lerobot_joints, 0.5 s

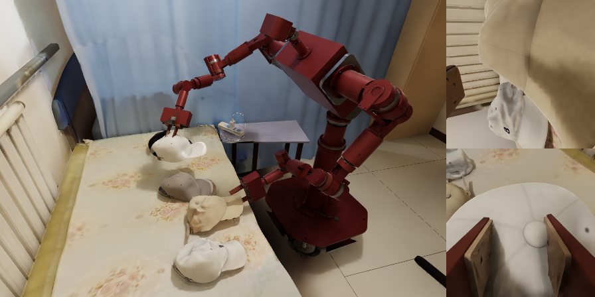R joints 5 60 42 -69 77 49 -34, 624 -203 288, 48 59 -65, 77 -64 -1, 27. L joints 9 91 21 -72 -148 -88 154, 405 119 97, 94 0 -34, -34 0 -94, 74. Camera 767 945 988, -28 -78 -56, -94 34 0
{"right_j1.pos": 4.9, "right_j2.pos": 60.2, "right_j3.pos": 42.4, "right_j4.pos": -69.5, "right_j5.pos": 77.1, "right_j6.pos": 49.2, "right_j7.pos": -34.4, "right_grip.pos": 37, "left_j1.pos": 9.1, "left_j2.pos": 91.3, "left_j3.pos": 20.6, "left_j4.pos": -72.2, "left_j5.pos": -148.4, "left_j6.pos": -87.9, "left_j7.pos": 154.0, "left_grip.pos": 100}

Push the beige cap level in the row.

{"right_j1.pos": 4.8, "right_j2.pos": 60.4, "right_j3.pos": 42.5, "right_j4.pos": -69.5, "right_j5.pos": 77.1, "right_j6.pos": 49.1, "right_j7.pos": -34.6, "right_grip.pos": 0, "left_j1.pos": 8.7, "left_j2.pos": 91.8, "left_j3.pos": 19.9, "left_j4.pos": -69.6, "left_j5.pos": -148.2, "left_j6.pos": -86.0, "left_j7.pos": 153.5, "left_grip.pos": 100}
